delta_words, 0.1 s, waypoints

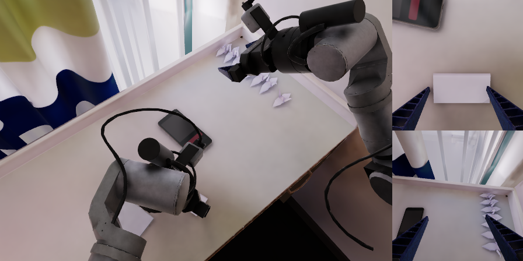R 97 525 510, -57 60 56, 69 -2 72, 103. L -31 698 218, 19 94 28, 84 -1 -54, 99. Camera 713, 0 87 50, 100 0 0

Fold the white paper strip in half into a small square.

L right 1 down 3 cw 1 close 1
